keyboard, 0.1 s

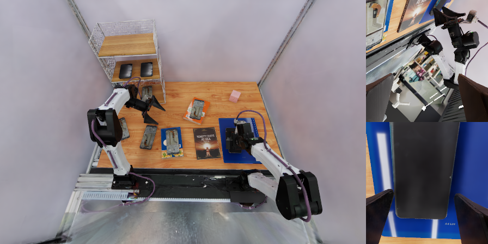R 308 829 326, 5 87 49, 100 -4 -2, 83. L -139 676 440, 83 54 -8, 51 -71 48, 84. Camera 864, -1 86 51, 100 1 0

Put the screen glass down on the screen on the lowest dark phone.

R> x22
